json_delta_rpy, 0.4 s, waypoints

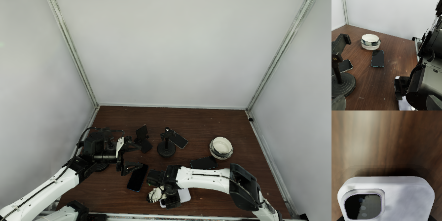R 117 19 21, 0 -1 -100, 96 27 -1, 75. L 207 159 242, 16 -95 -25, -96 -21 17, 88. Camera -124 49 876, 69 0 -72, 3 -100 2

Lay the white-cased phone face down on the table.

{"right": {"position": {"x": -2.2, "y": -6.3, "z": -10.4}, "rotation": {"roll": -0.6, "pitch": 0.3, "yaw": 0.0}, "grip": 1.00}, "left": {"position": {"x": 2.6, "y": 7.1, "z": -35.4}, "rotation": {"roll": 13.8, "pitch": 8.8, "yaw": 10.7}, "grip": 1.00}}
